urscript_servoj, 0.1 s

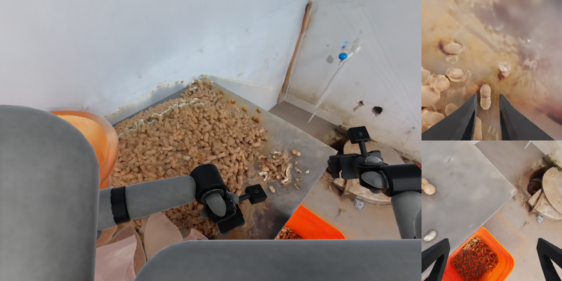R joints 27 31 24 -136 14 60 -12, 472 -367 88, 72 -12 -69, 1 -98 18, 89. L joints -24 39 -70 -123 29 67 3, 312 -1 27, 10 -28 -95, -94 -34 0, 22. Torso joints 661. Base. Camera 64 58 616, 69 0 -72, 0 -100 -1
servoj([0.4705, 0.5323, 0.4221, -2.3817, 0.2416, 1.0398, -0.2010]) # right
rq_move(2) # right
servoj([-0.4241, 0.6846, -1.2259, -2.1464, 0.5103, 1.1741, 0.0583]) # left
rq_move(192) # left
set_torso([0.661])
set_base([0.000, 0.000, 0.0000])

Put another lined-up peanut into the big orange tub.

servoj([-0.4212, 0.6793, -1.2260, -2.1330, 0.4971, 1.1658, 0.0532]) # left
rq_move(188) # left
set_base([0.000, 0.000, -0.0001])
